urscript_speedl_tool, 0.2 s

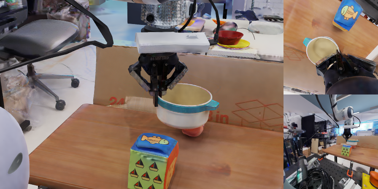R 35 355 747, -1 100 0, -99 -1 -16, 4. Camera 467, 0 42 91, 100 0 0

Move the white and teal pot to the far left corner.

speedl(in_tool([-0.074, 0.125, 0.015, 0.00, 0.00, 0.00]), a=5)
rq_move(254)
